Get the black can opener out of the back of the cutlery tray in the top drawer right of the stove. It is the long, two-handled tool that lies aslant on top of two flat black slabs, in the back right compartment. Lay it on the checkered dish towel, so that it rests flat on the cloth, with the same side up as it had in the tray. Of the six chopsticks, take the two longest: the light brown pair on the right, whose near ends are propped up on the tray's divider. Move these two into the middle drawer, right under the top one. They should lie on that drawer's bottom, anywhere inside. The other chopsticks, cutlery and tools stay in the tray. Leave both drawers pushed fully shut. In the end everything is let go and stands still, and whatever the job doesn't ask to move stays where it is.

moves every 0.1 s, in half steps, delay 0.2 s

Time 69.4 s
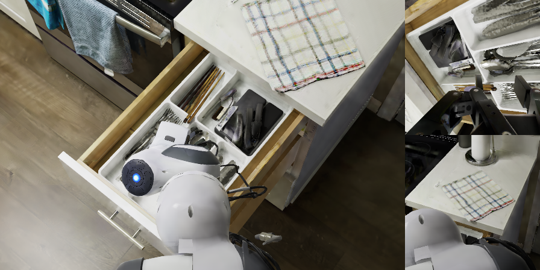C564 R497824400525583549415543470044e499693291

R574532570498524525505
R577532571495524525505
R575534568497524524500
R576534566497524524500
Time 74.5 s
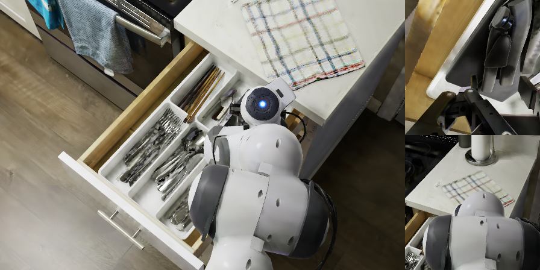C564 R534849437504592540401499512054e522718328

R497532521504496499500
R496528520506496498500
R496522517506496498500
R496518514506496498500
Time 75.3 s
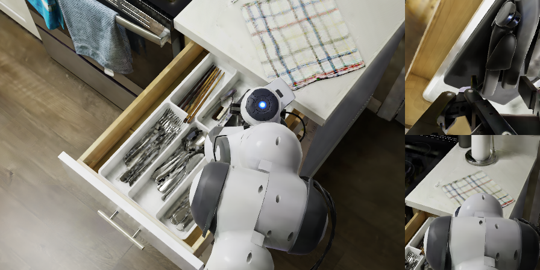C564 R534852439504591541401500511054e522721330

R500506506
hold
hold
hold
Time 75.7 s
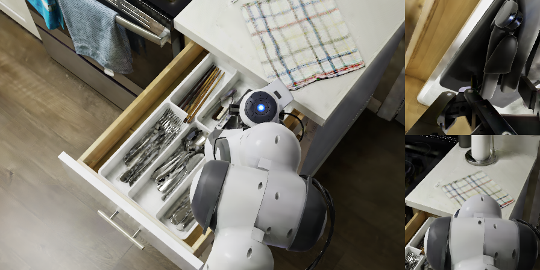C564 R534855441504591542400500510054e522723332

hold
R499498496
R499498496
R499498496
R499498496
R499498496
R499498496
R499498496498500501460
R499498496498500501460
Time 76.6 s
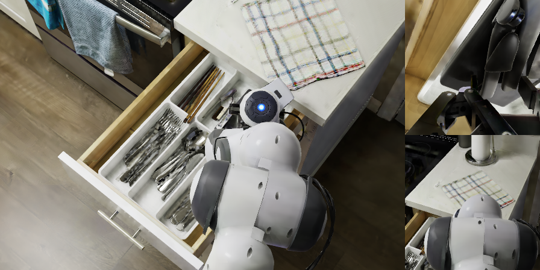C564 R534854441504590543401500510054e522723332

R499498496498500501460
R499500496497500500460
R499498496497500500460
R499500496497500500460
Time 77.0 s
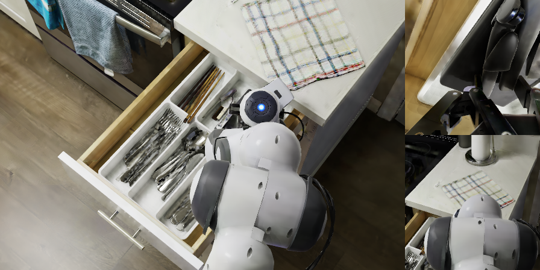C564 R534854441504590543400500510045e522723332

R499500496
R499498496
hold
hold
R500492497
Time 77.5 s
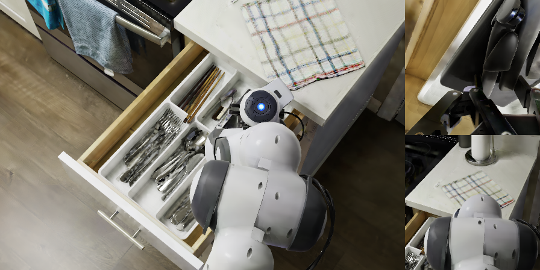C564 R534854441504591542401500510045e522723332

R499486498
R499458487
R499432477
R497402460
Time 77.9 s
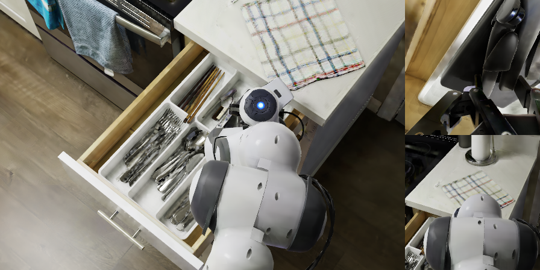C564 R534854440504591541400500510045e522721330

R497384444
R497396444
R498414449
R500448463
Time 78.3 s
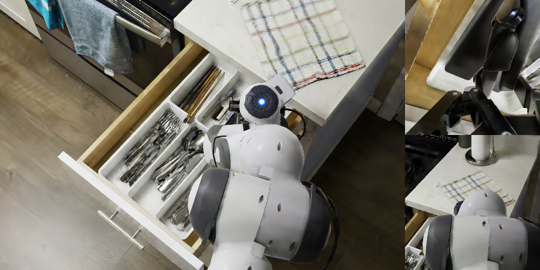C564 R533842437504591541401500511045e522715324

R501472480
R502488493
R503494503
R504494507
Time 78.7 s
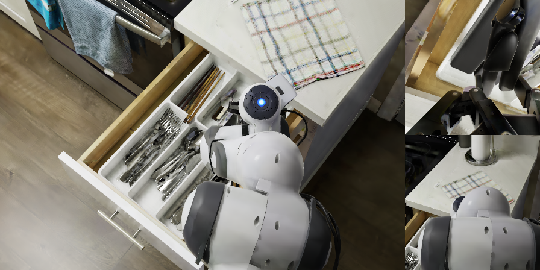C564 R533835430505591540401500511045e520707316

R504492510
R504492510
R502492509
R502494509
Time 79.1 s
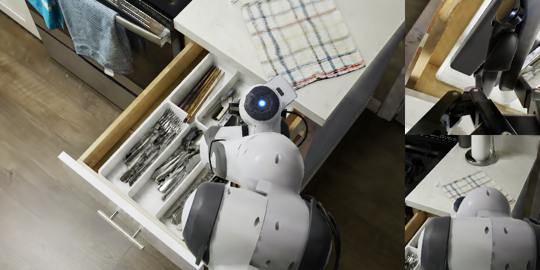C564 R533835430504592540401500511045e520707316

R501496507
R501498507
R500500506
R500500506
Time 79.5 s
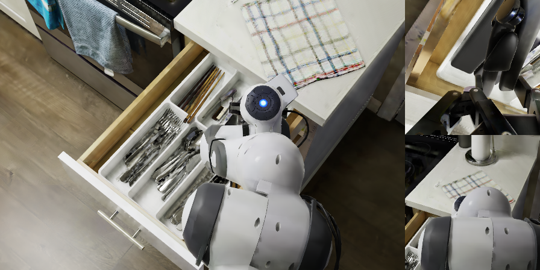C564 R533834431504591541400500510045e520707316

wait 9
R500488494
R499474487
R497434469
R496398450
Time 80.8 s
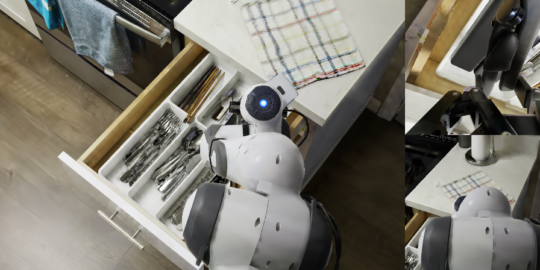C564 R533833431504591542401500510045e520707315

R505378451
R513374454495500494490
R524402485493500495490
R532432515493500495490
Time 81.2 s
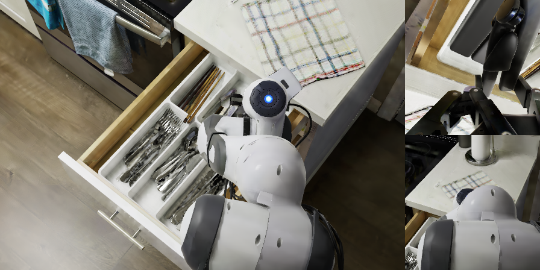C564 R533821431502589545401497510045e519703309

R535456541493500498490
R539476564493500498490
R545490580494502500490
R549500590494502500490
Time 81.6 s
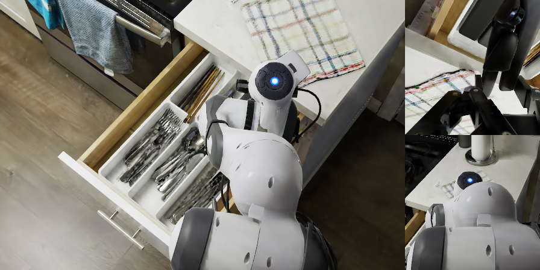C564 R537808435504590544401499511045e518700306

R538508571494502500490
R536512575493504498490
R537514579493506498490
R541512587495508497490
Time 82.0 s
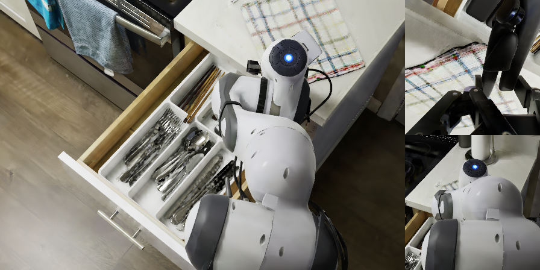C564 R542807445503590544401498511045e522704311

R535510573495508497490
R537514576495508497490
R540514579493510498490
R545512588493510498490
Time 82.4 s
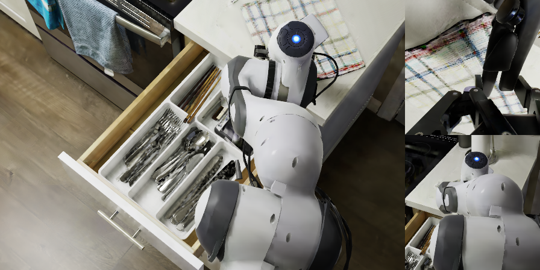C564 R547808456504590544401498512045e525711319

R537512574495510497490
R538512578495510497490
R541514581495510497490
R545514588495510497490
